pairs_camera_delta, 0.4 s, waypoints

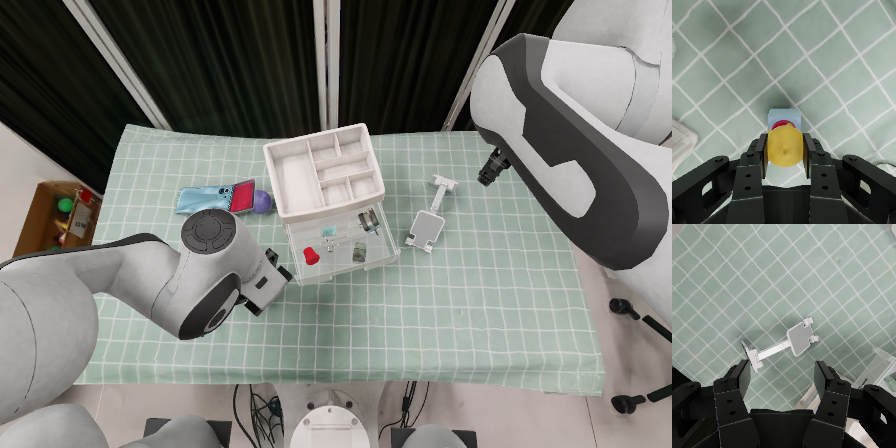R 274 -98 612, -1 38 93, -69 67 -28, 55. L -166 131 771, 0 37 93, -64 71 -29, 28. Camera 848, 1 -38 -93

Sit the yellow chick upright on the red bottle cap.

R: position x=+0 y=+0 z=+0 grip=+1 | L: position x=+1 y=+3 z=+2 rotation rx=-0.2 ry=-0.1 rz=+0.2 grip=-27
